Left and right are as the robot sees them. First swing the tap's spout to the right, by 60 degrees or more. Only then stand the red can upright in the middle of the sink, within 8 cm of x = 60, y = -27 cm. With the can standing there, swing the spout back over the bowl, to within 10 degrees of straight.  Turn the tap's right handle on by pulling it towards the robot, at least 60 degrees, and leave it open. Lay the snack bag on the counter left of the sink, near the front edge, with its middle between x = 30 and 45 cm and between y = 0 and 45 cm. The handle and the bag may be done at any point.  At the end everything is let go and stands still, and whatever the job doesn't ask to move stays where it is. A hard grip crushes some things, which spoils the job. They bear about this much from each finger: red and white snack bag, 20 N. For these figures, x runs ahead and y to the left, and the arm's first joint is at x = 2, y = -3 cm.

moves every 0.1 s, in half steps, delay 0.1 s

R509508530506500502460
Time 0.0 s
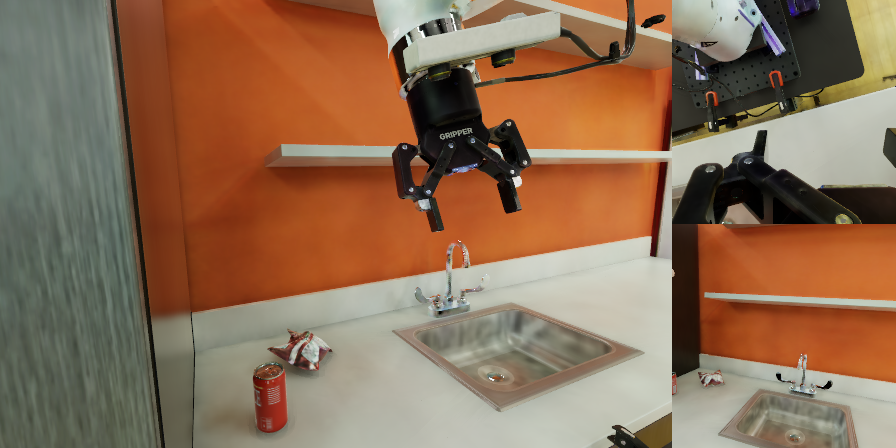C507 R542518340522595478403520487088e613440274

R519516560510498503460
R537528605518498506460
R550536638522496507460
R556542655525496510460
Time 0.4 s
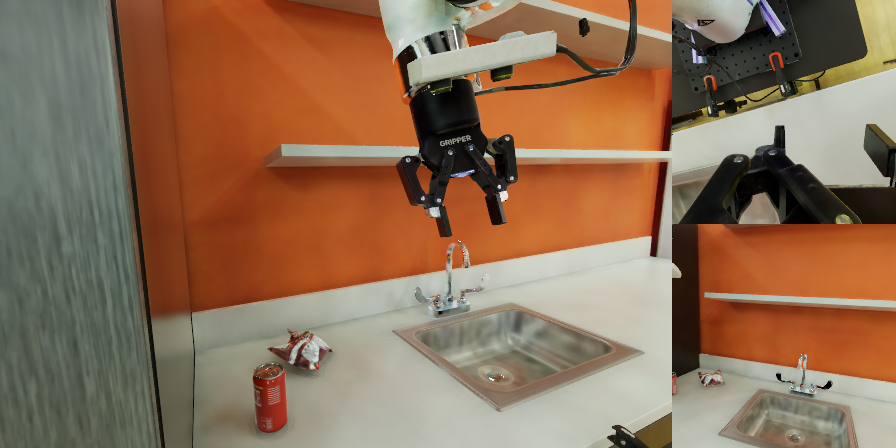C507 R545520352519597486402518489054e612440274

R559544662527494508460
R557546664527494508460
R556546665527494508466
R556546665527492508476
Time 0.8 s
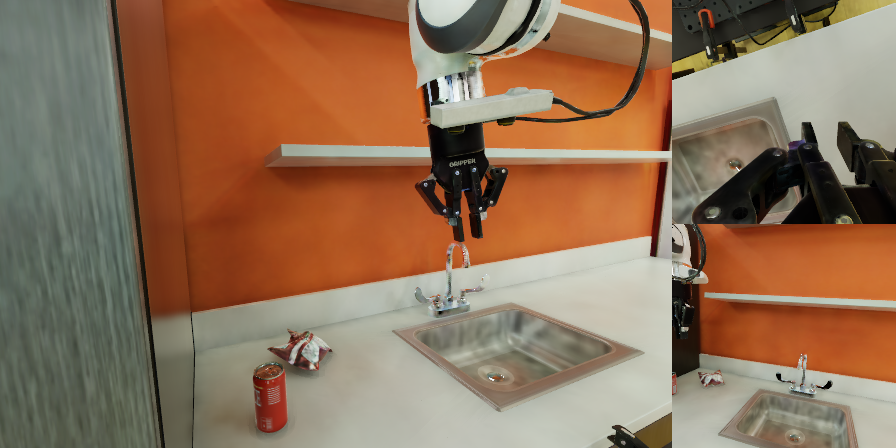C507 R553527377513599502401513491014e610438277

R556548665527492508486
R556548665525492507500
R555548667525494507500
R554548669526494505500
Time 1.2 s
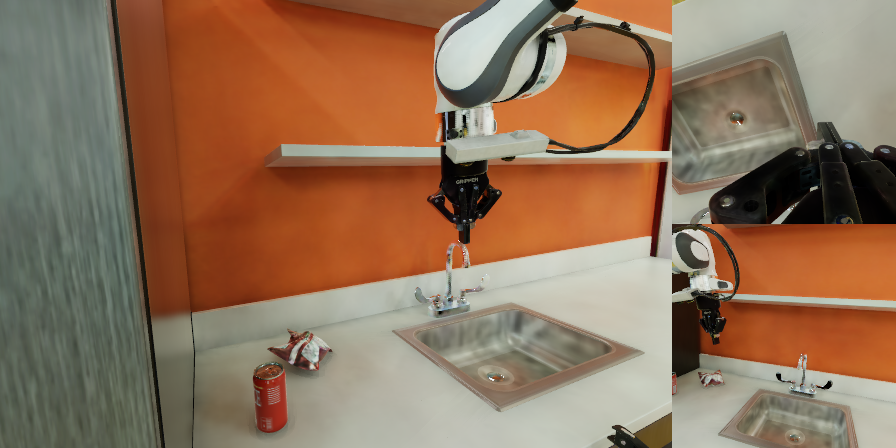C507 R562533401508598517401509492000e606436286

R552550670526492505500
R552552670525492507500
R553552673525492507500
R552548677527492508500
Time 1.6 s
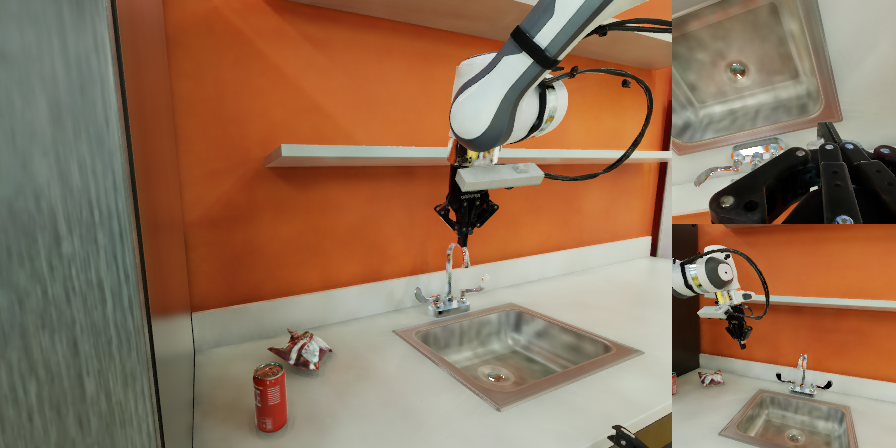C507 R570539425503595533401506491000e603434300

R550548683528494507500
R550548686526494505500
R549550688526492505500
R549552691526492505500
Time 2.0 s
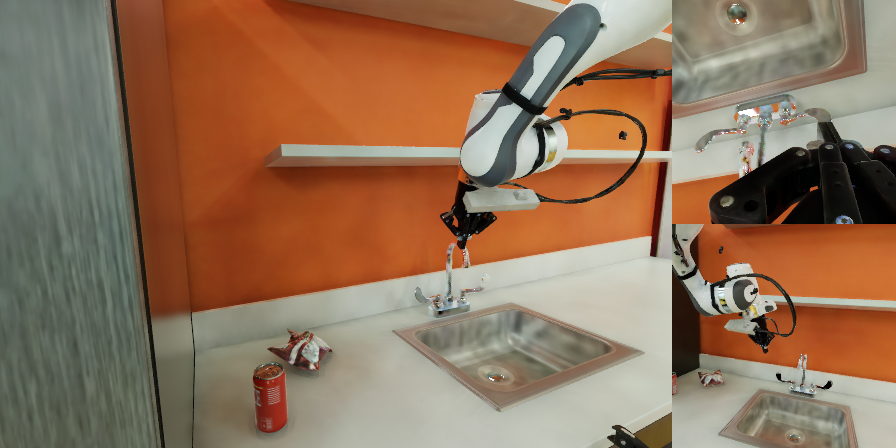C507 R578545449498589546400502491000e602435320

R549554691528492507500
R542562670521494506500
R536570649515496504500
R537558615509496502500
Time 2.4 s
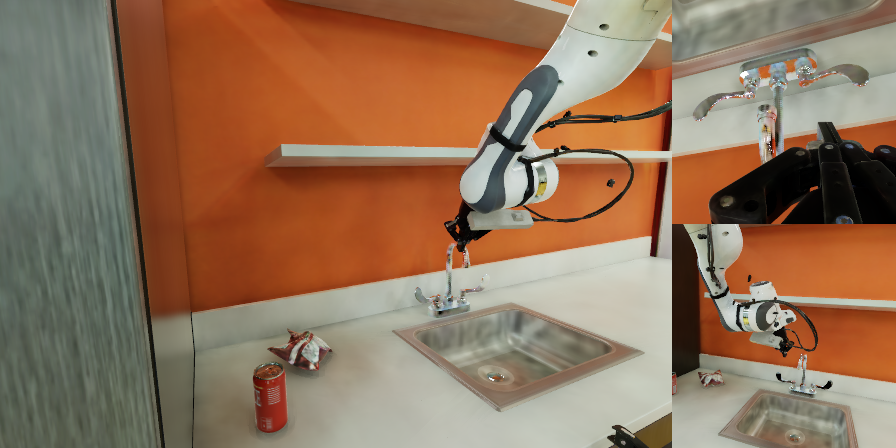C507 R587553470494583556401500490000e603441339

R542542589507496501500
R552522566504496501500
R561506552
R562498548
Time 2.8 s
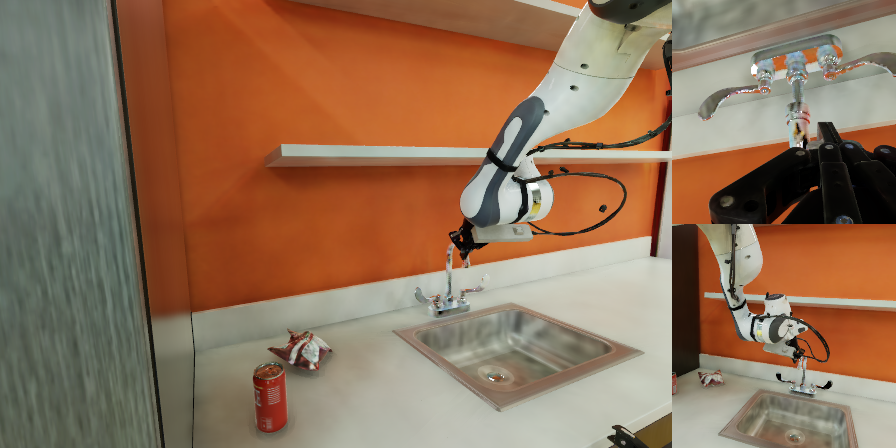C507 R594559479494582557401500489000e607447350

R563496546
R561496552
R560498560
R554500567
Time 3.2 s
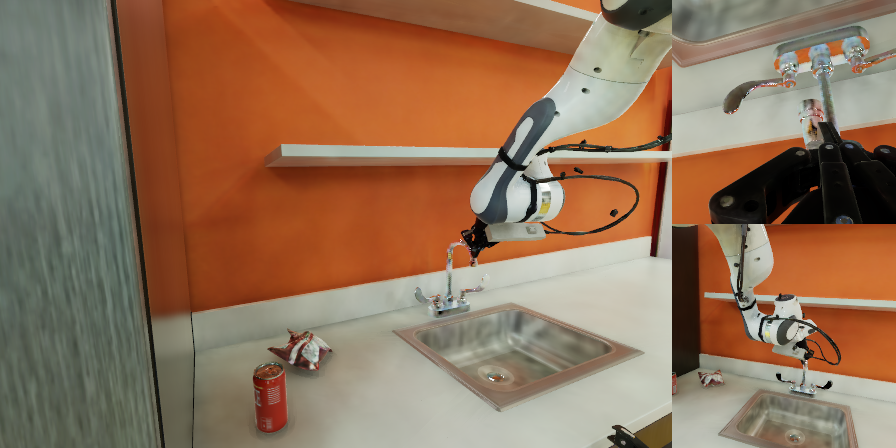C507 R603558483494581558401500489000e613449352

R546502574
R538504581
R532504583
R518504568
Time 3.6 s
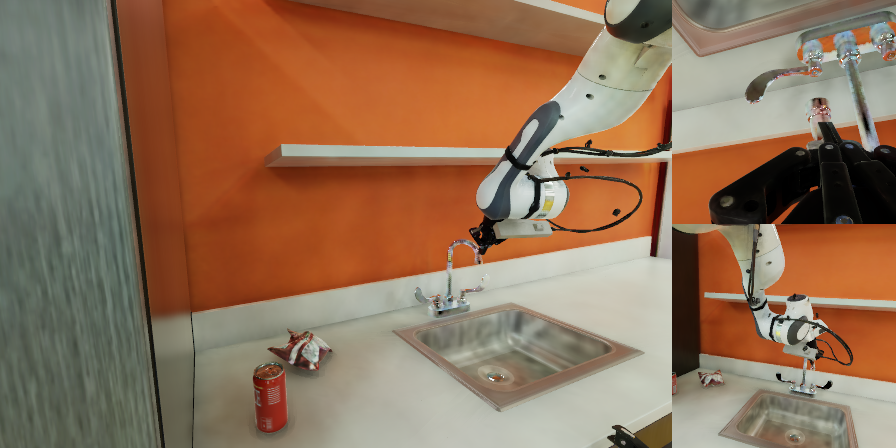C507 R611558490494581558401501490000e616452355

R506504551
R497504536
R493504525
R494502521
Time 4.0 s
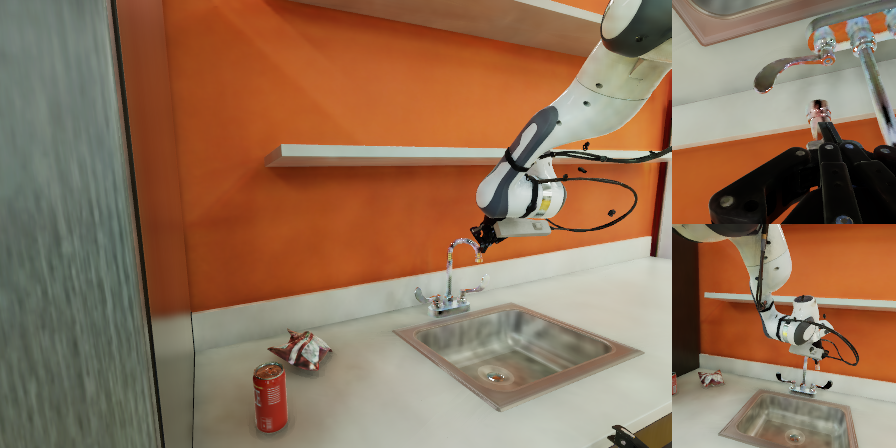C507 R612559495494581558401500489000e618455358

R497500513
R501498508
hold
R502498497
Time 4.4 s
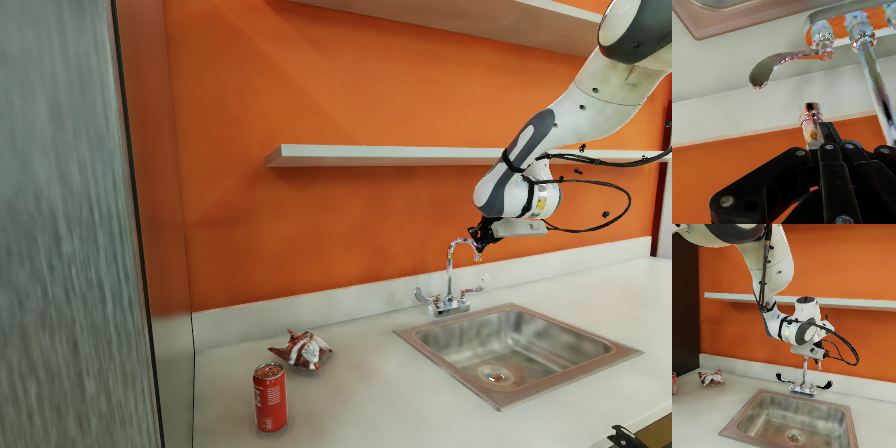C507 R611559497493581558401500488000e618456359

R501498496
R501498496
R501498496
R501498496
R501498496
R501498496
R501498496
R501498496
R501498496
R501498496
R501498496
R501498496
R501498496
R501498496
R501498496
R501498496
R501500496
R501500496
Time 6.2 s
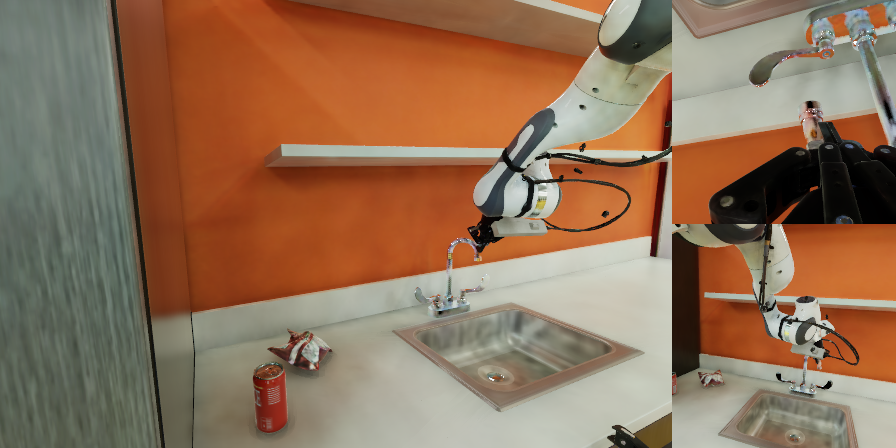C507 R611559497493581558401500488000e618456359

R501502496
R502502497
hold
hold
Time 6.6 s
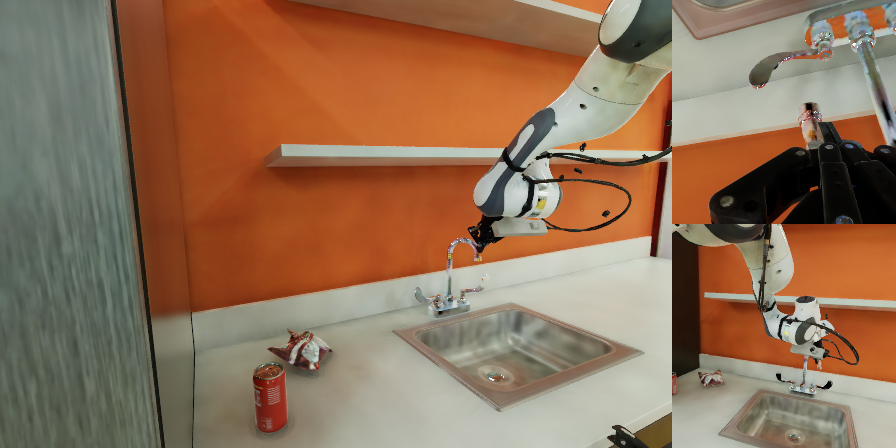C507 R611559496493581558401500487000e618456359

R499500469497498500500
R494502437494496498500
R481502394490494497500
R473500362485490496500
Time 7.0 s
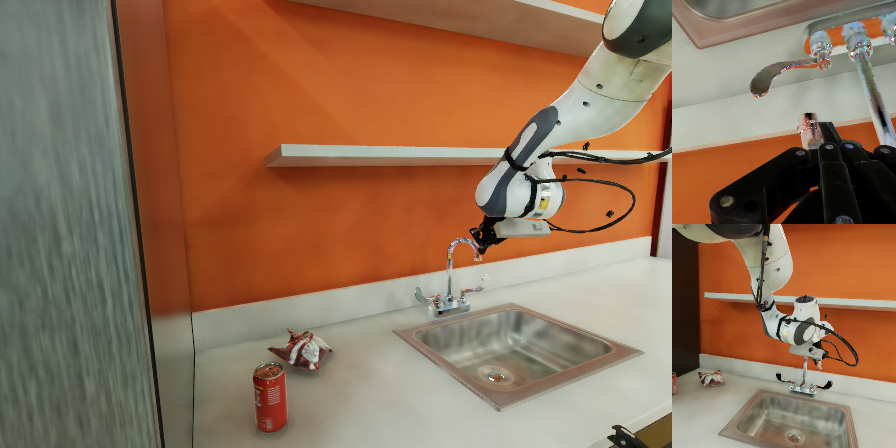C507 R611560490492583555401500487000e618453355

R446498349485486496540
R425498345485484493540
R398500354488482493540
R378502367489480491540
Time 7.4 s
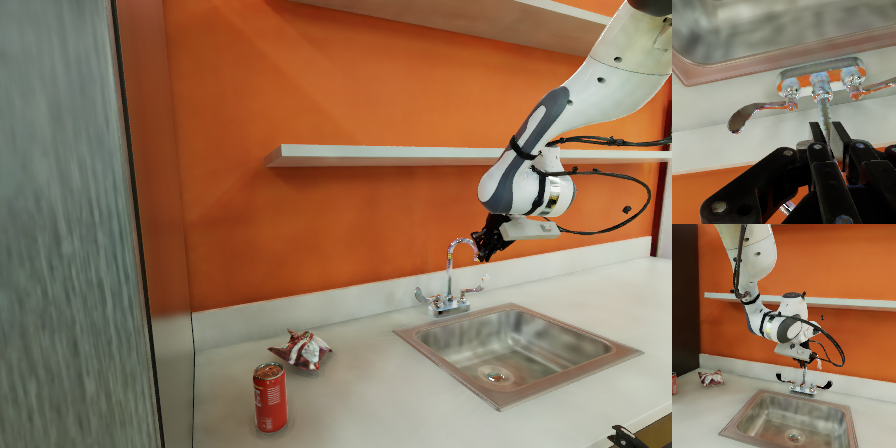C507 R601561470490587549402499480022e614445345

R368502380491480493540
R362502390492480494540
R358502397492482494540
R355502400494484495537
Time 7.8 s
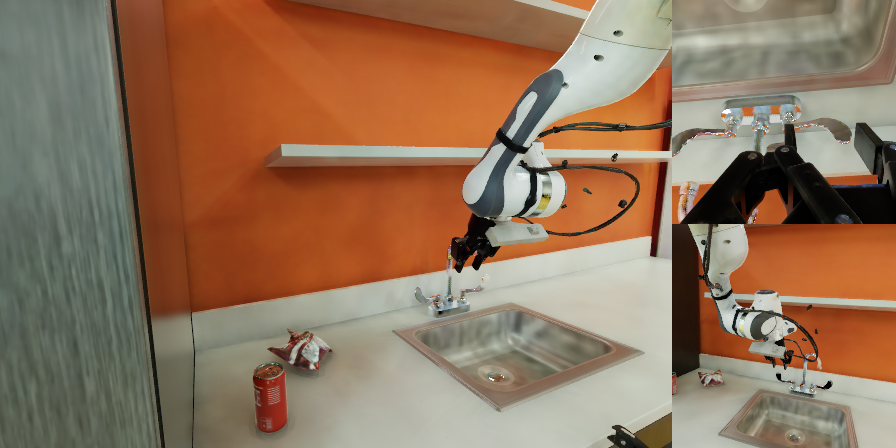C507 R580563453487589543405502468060e606440336

R354502401494484495528
R355502402494482495518
R357502404492482494509
R359502405492482494500
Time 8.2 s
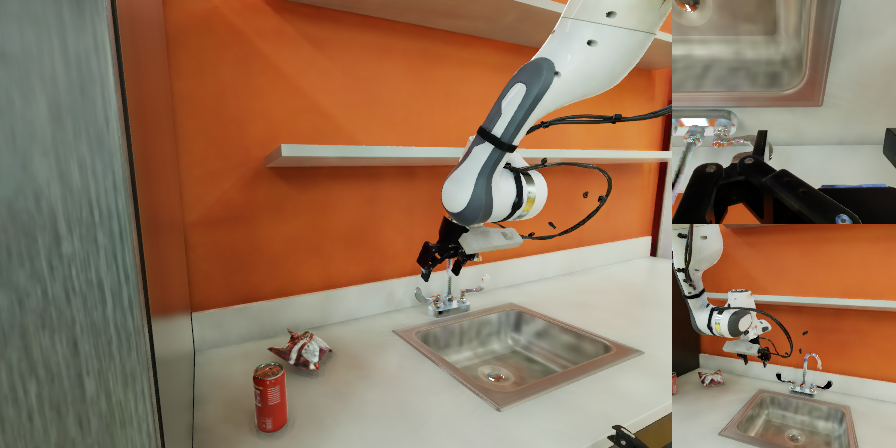C507 R557564438484591538409502458088e600438330

R357502407492484494500
R356502408492484494500
R356504408492484494500
R355504410492482494500
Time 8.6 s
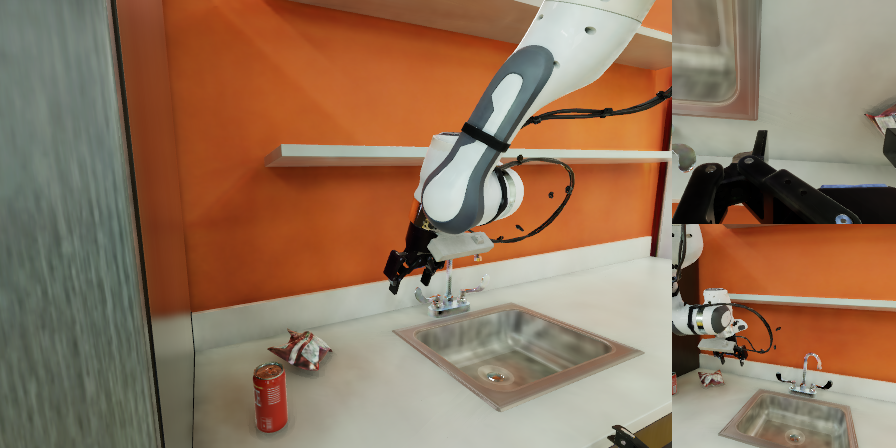C507 R535566423483593532414502449088e595437326

R352504413492482494500
R349502418492482494500
R343502421494484495500
R339506423492482497500
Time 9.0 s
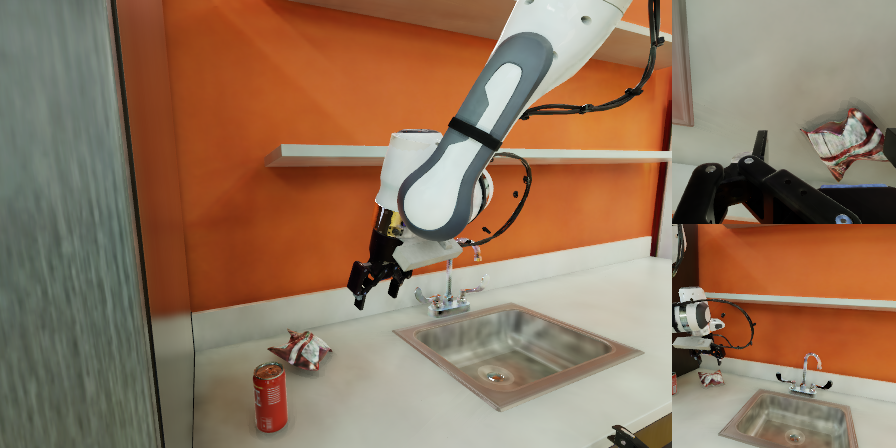C507 R515566407483595528420503440088e591437325

R335512422490482497500
R332516422488482496500
R333518425488484496500
R333518428488484499500
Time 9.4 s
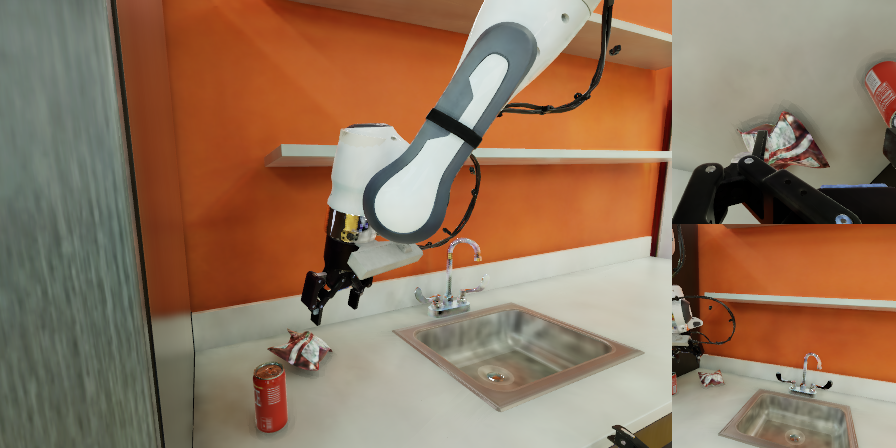C507 R494567392483596523427503432088e586439329

R353518441490486500500
R372518453491488498500
R410516478494494498500
R438512498
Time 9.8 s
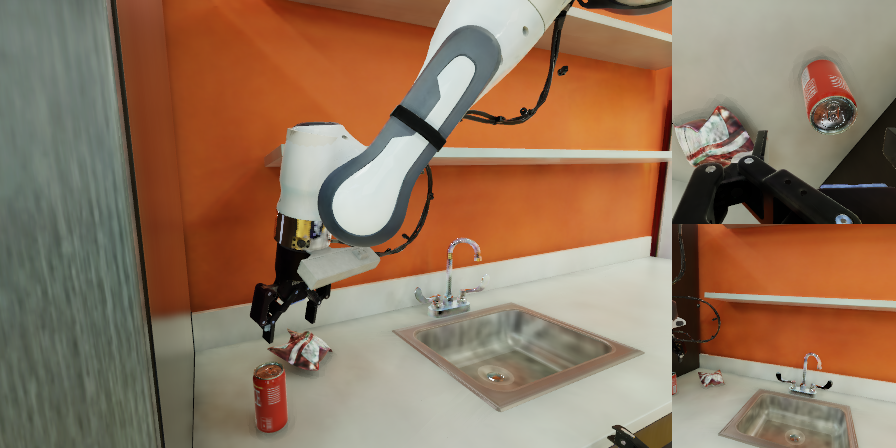C507 R477568382482597517432501426088e581443334

R461510510
R472506513
R476506512
R476504512
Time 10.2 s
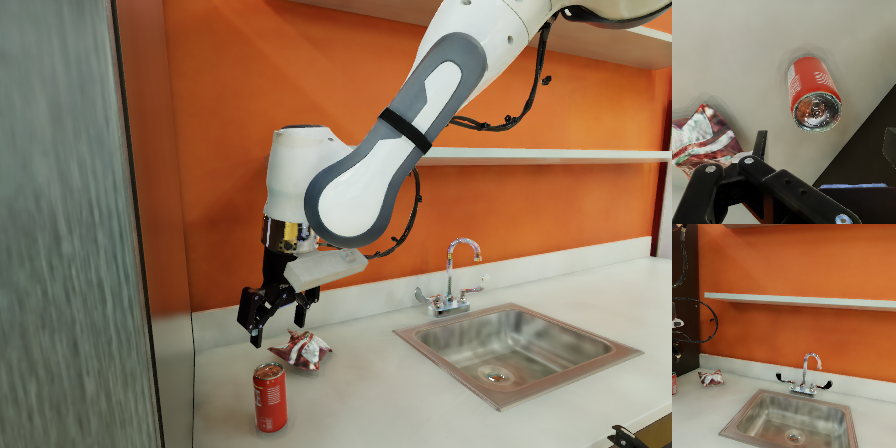C507 R475569382483597517433500426088e579444337

R478504508
R484504505
R490502503
hold
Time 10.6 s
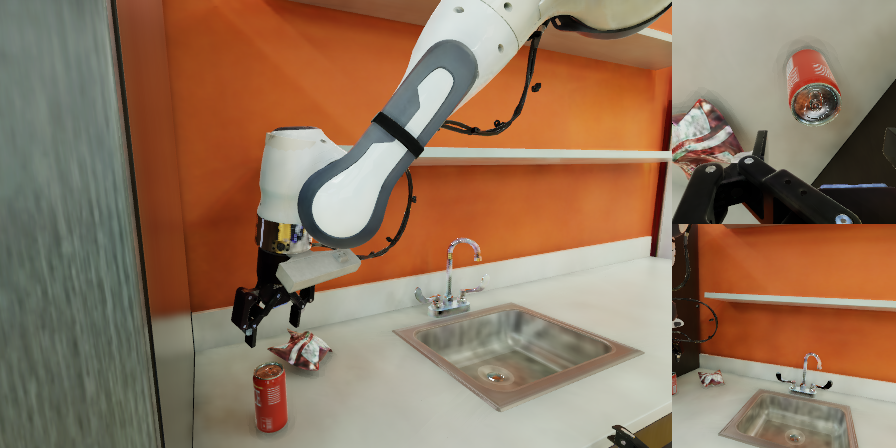C507 R472570383483597516432500427088e578446339

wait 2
R504498498
R504498498
R504498498
R506498499
R504498501
R504498501
R504498498
R504496498
R504496498
R504498498
R504498498
R504498498
R504500498
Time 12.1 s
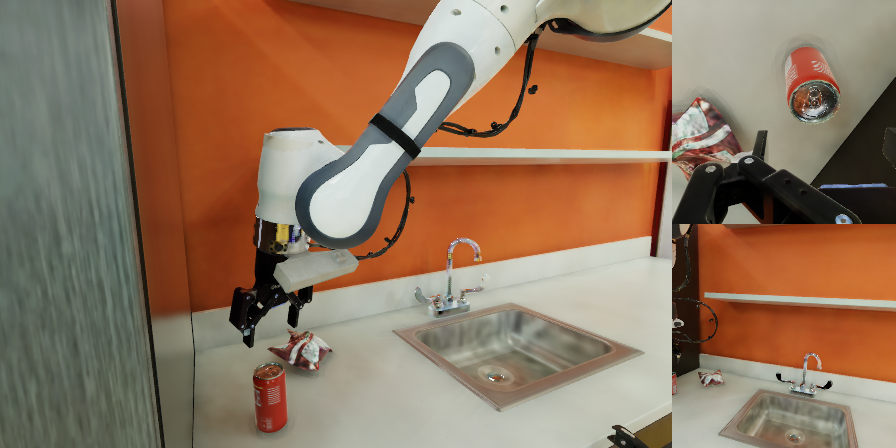C507 R472570383483597517432500427088e578446339

hold
hold
hold
hold
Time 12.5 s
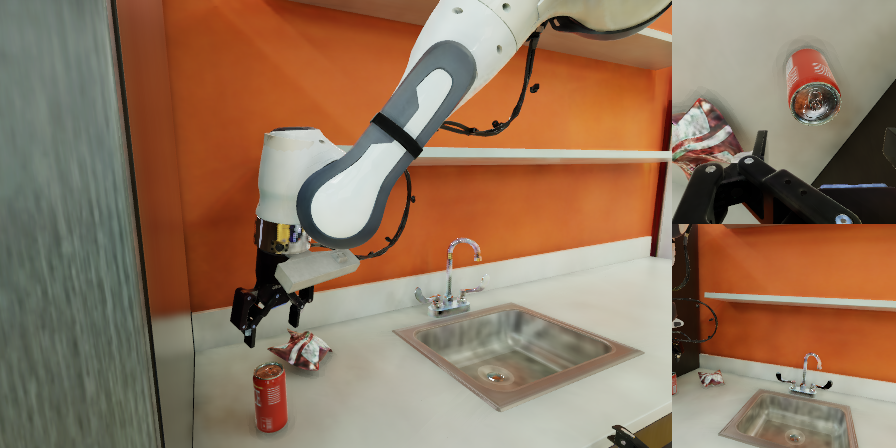C507 R473570383483597517432501427088e578446339

hold
R504524495
R510550487
R503576492
R490596497
R476604504495500504500
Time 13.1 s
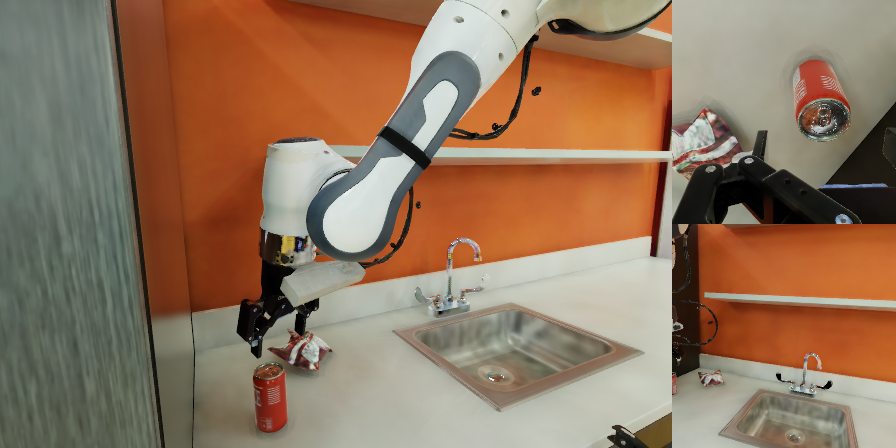C507 R476576382485597519431504427088e576448340

R465608509494500505500
R460592512494500505500
R459576514495498506500
R461552510496498505500
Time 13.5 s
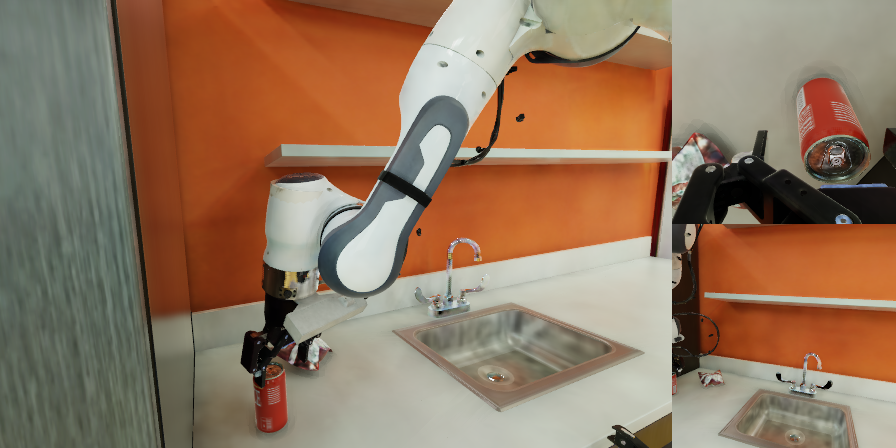C507 R475589383485597518431503427088e571452345

R465532509498498506500
R468520505498498506500
R471514505
R474512505498500506460
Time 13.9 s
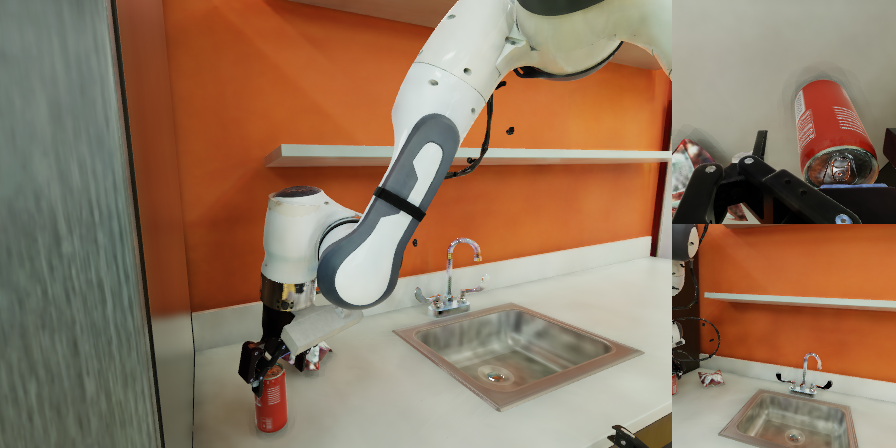C507 R474591384485597517431502427088e569455347

R476514504496500505460
R480514502498500503460
R486512502499498502460
R492508501499498502460
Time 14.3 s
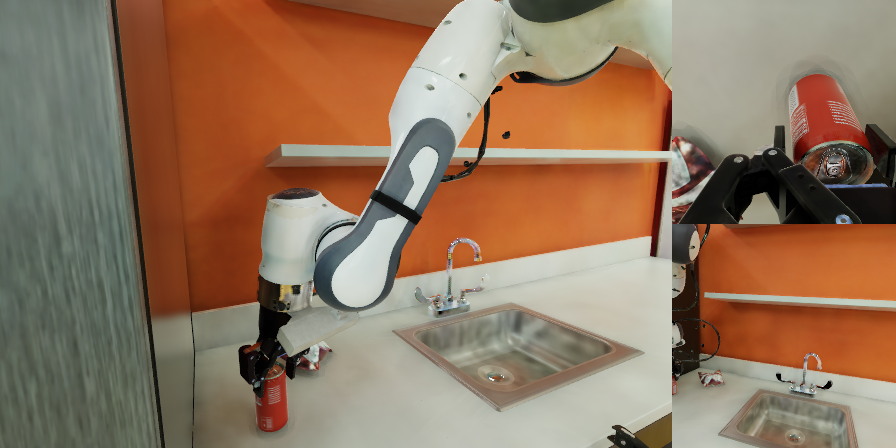C507 R471592384483597517432500427057e568456348

R497504500500500500460
R501504498498500499460
R502504497498500499460
R502504497
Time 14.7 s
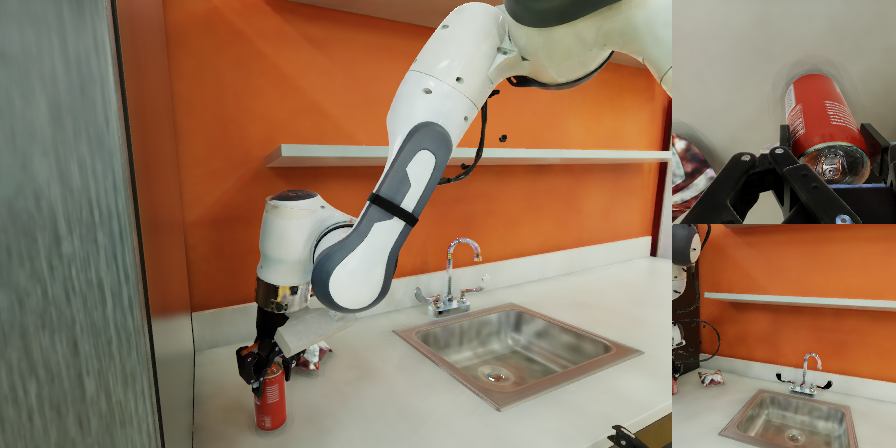C507 R471592384482597517432500427057e568457349

R502504497
R502504497
R502504497
R505470491
R507436485
R510406480
R518378484
R526392492505498496490
R535420494506496495490
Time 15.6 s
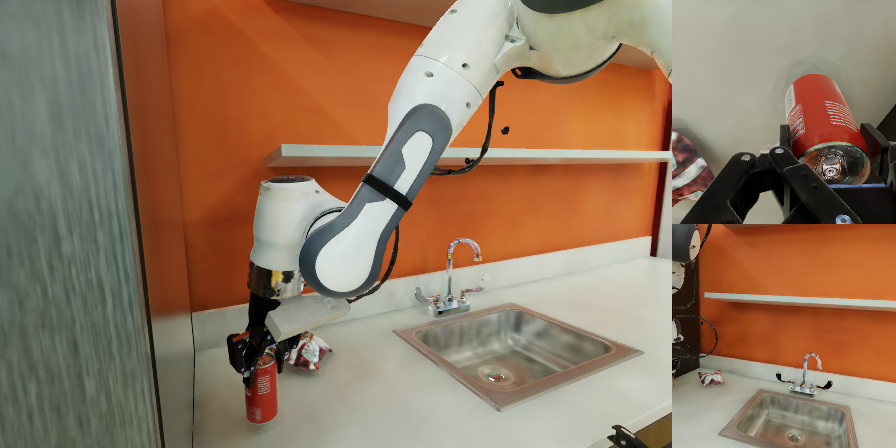C507 R467583382480597514431496428057e571454347

R541452494505496494490
R539470492502496494490
R535476494502496494490
R530474498502496494490
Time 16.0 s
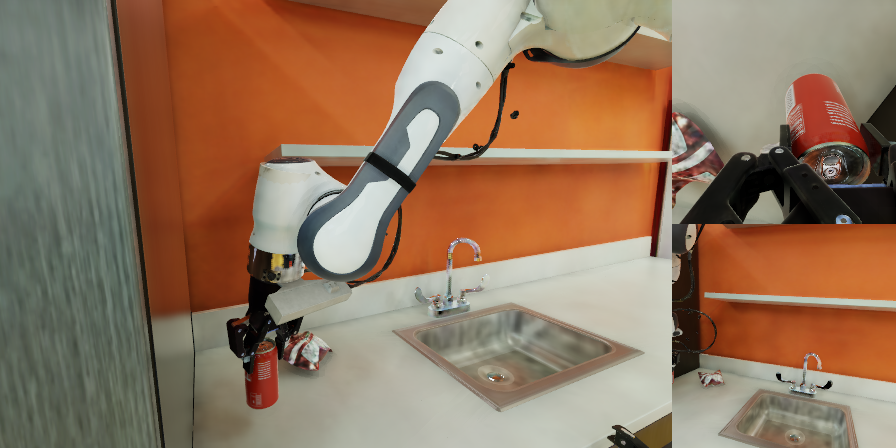C507 R469580381481597515431498428057e573451344

R524472498
R516472499
R509478502
R504488501
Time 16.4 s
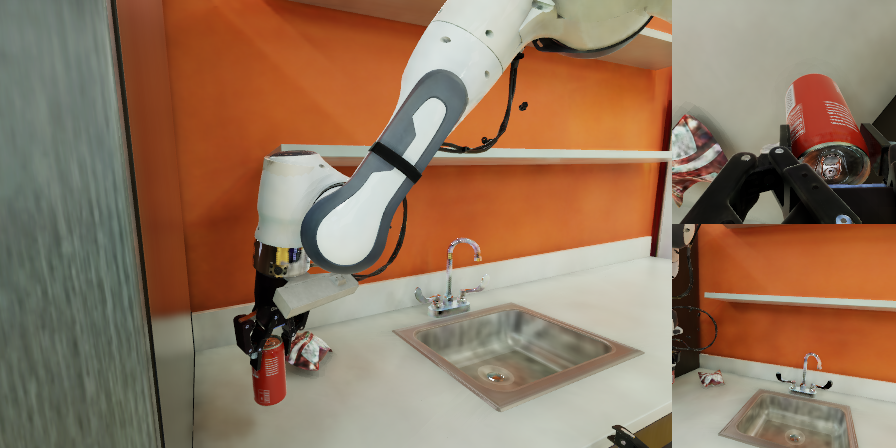C507 R472577381483597516432500427057e575449342

hold
R496504502
R494506501
R493506502
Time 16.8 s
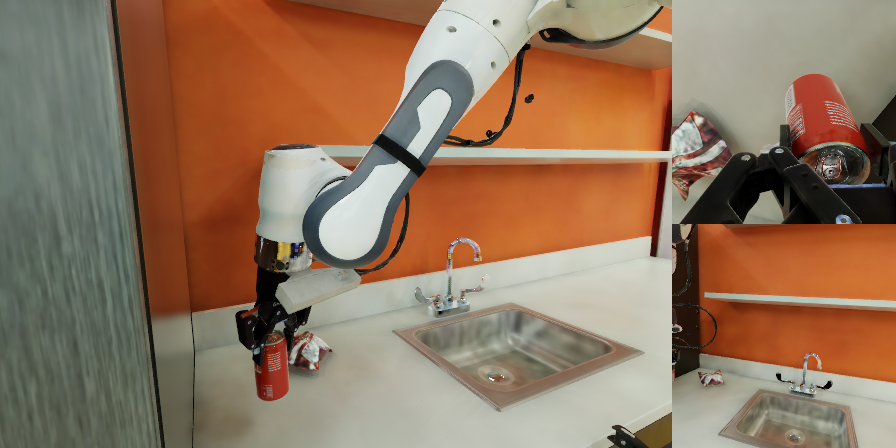C507 R473576381483597517432501427057e575448341

R493506502
R493506502
R493506502
R493506502
R493506502
R493504502
R492500504
R494498505
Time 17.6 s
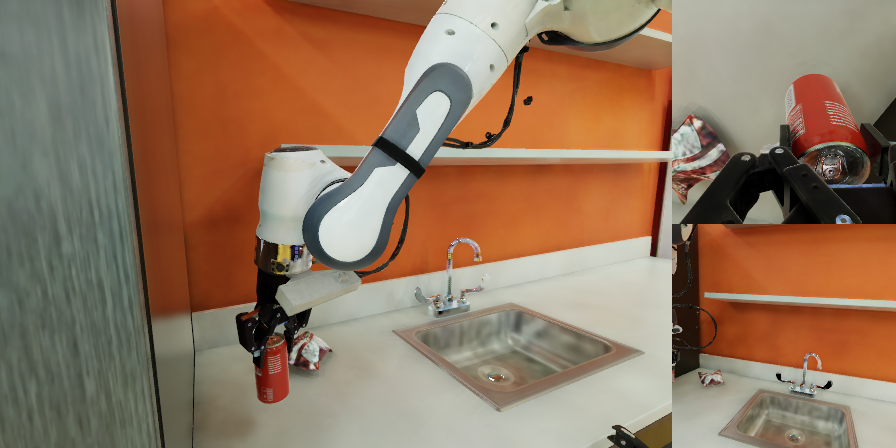C507 R473577381483597516432500427057e575448341

R495498504
hold
hold
hold
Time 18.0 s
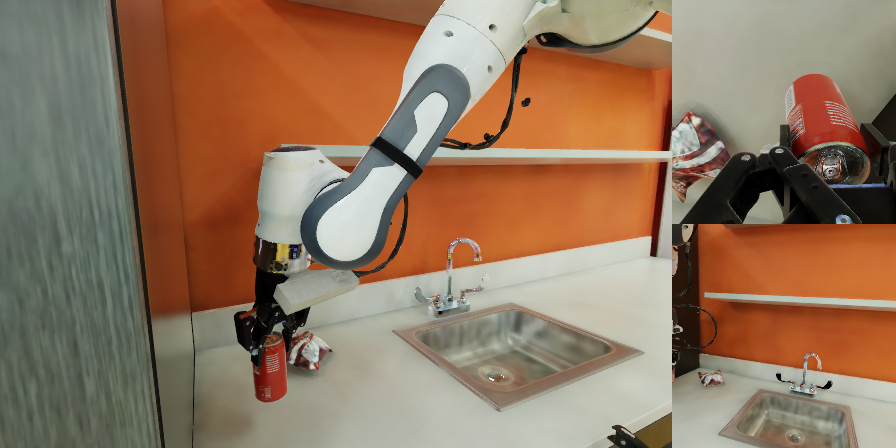C507 R472577381483597516432500427057e576448342

hold
R531500516502504501490
R561502535502508501490
R607502558502514501490
R644500572502518501490
R671494577502520501490
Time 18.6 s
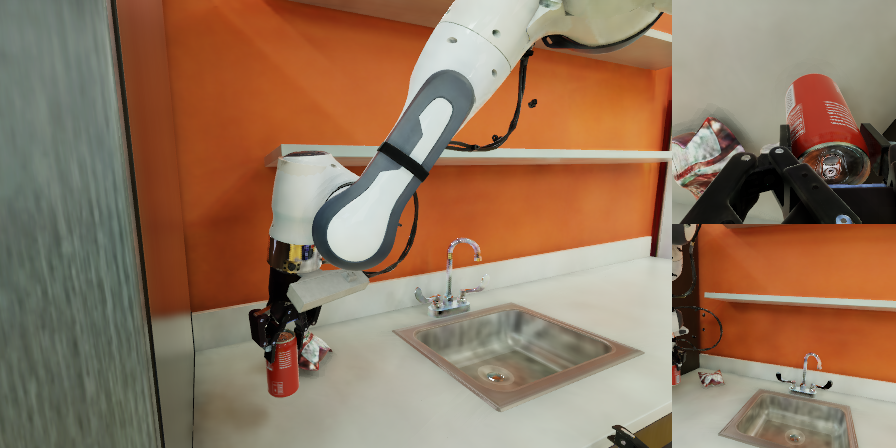C507 R481579390484597516428499431057e579447342

R682490576503522500490
R684486573504522501490
R682486569506522499490
R681488567506522499490
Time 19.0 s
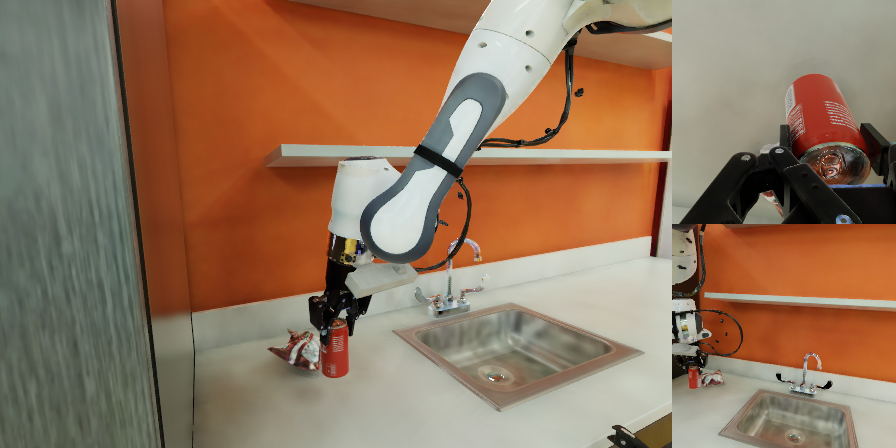C507 R506579405485597517420499440057e588444341

R679488566506522499490
R678490568504522501490
R675490568503522500490
R674492570503522500490
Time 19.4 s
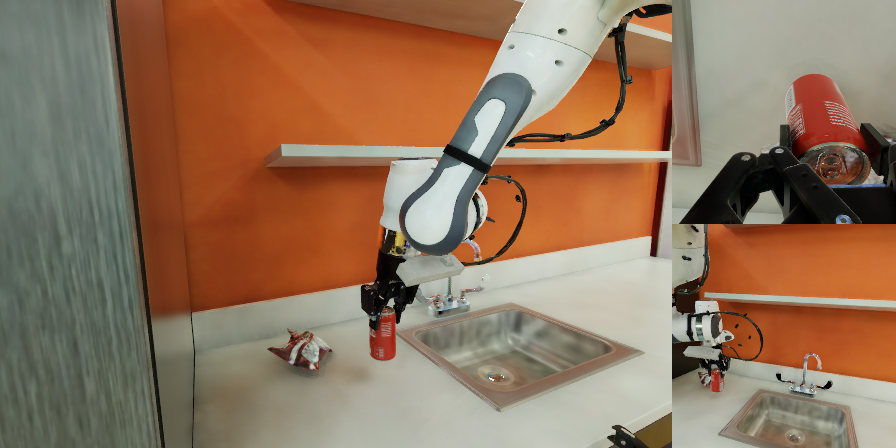C507 R532580418487597519414499449057e595442339

R671492570504522498490
R668494570506522499490
R667494569504522501490
R663496571504522501490
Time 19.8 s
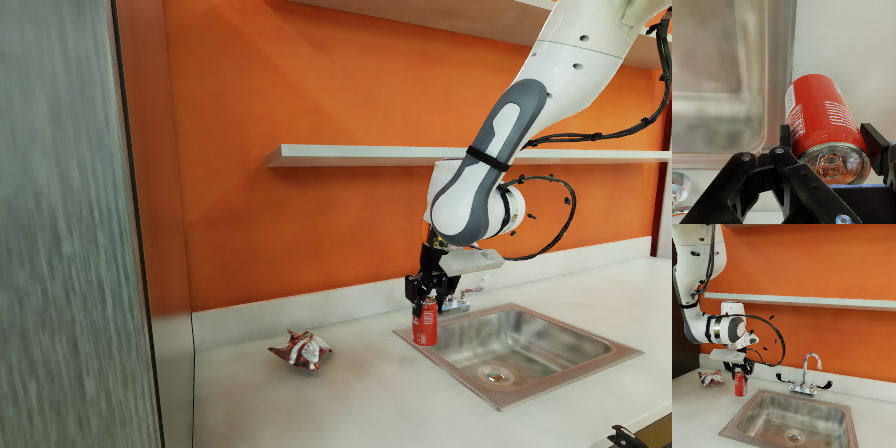C507 R559580431490597521409500459057e601442340

R659496576502522501490
R654500582502522501490
R650508587500522503490
R646528586499522502490
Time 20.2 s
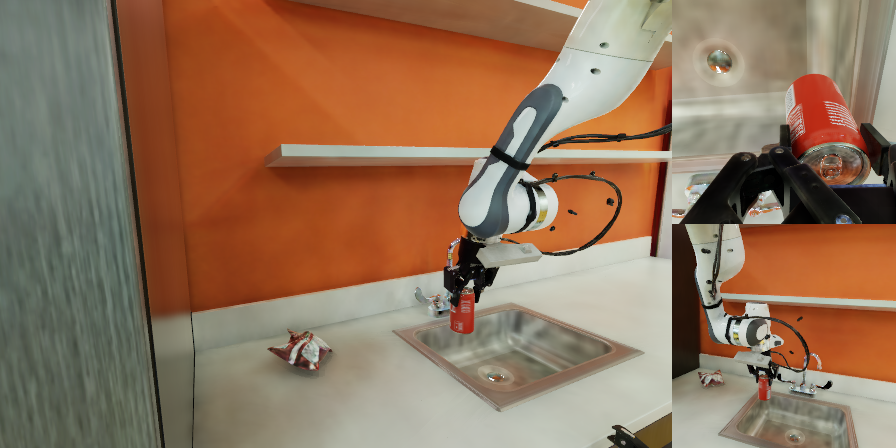C507 R584579443494597524404501470057e608443343

R641544582498522503490
R619580572496518502490
R598610563496514502490
R558640546499508502490
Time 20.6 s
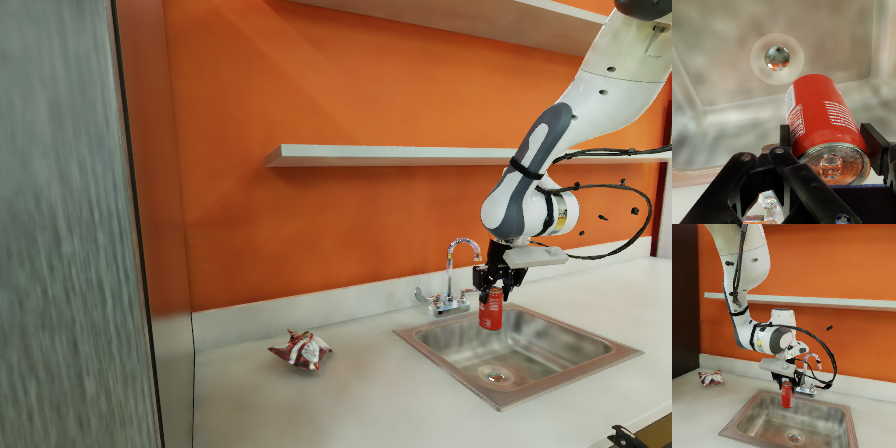C507 R605587453496597524402501481057e615450352

R527658534
R503658522
R491650518
R488610519
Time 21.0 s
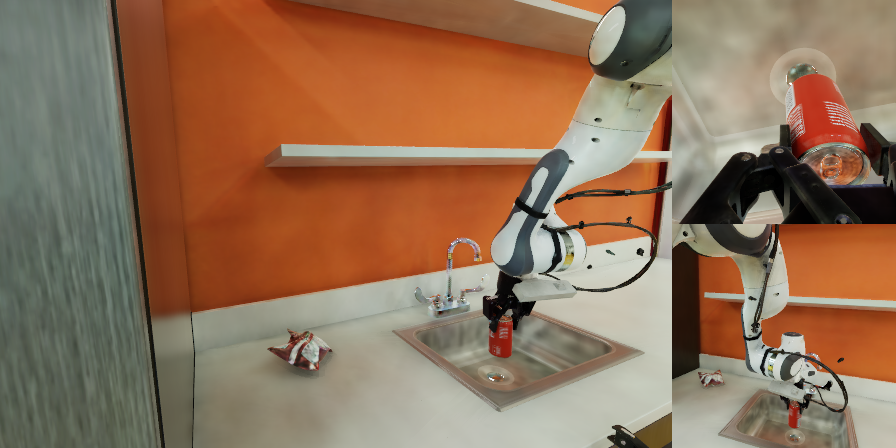C507 R610610455495597522402500481057e618462365

R492574519
R495544519503506500490
R499528517503506500490
R499514514504506498490
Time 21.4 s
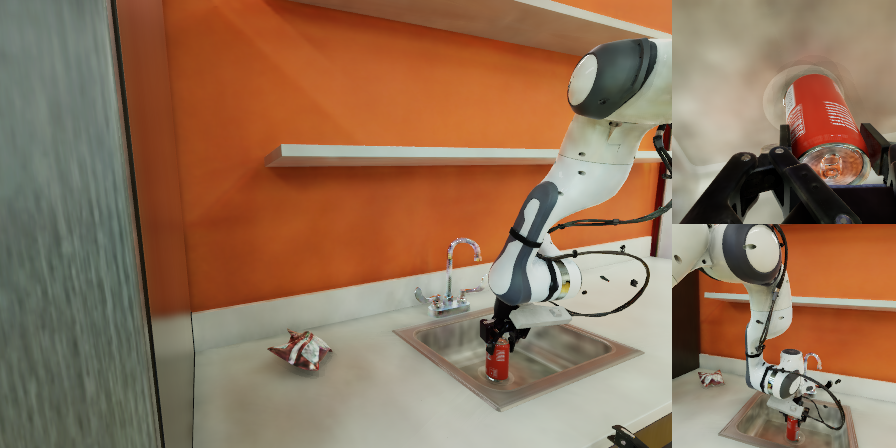C507 R609621456495597522402499480057e618471372

R499506512506506499490
R498504506503506500490
R496504505503506500490
R498504503502506501531
